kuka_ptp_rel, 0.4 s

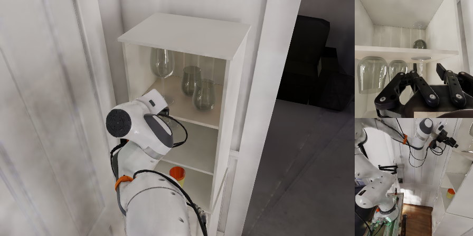R joints -17 -33 36 -130 -27 157 53, 560 214 543, 87 -12 -49, 14 99 0, 50. Camera -246 73 1124, 79 6 -61, 8 -100 0

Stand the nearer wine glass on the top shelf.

END
